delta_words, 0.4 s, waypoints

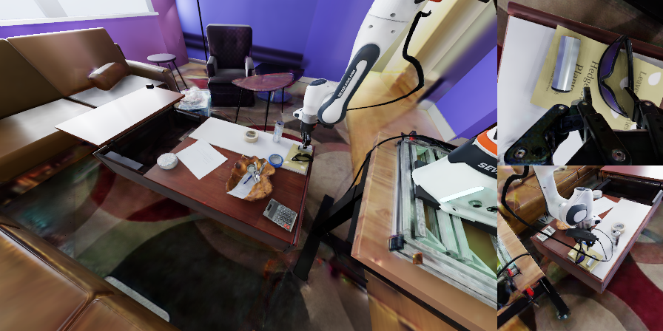R 353 561 648, 17 98 -4, -13 -1 -99, 40. Camera 686, 3 76 65, 100 -4 0

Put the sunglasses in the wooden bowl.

R left 8 up 3 near 8 tipaway 1 ccw 4 tipleft 2 close 5
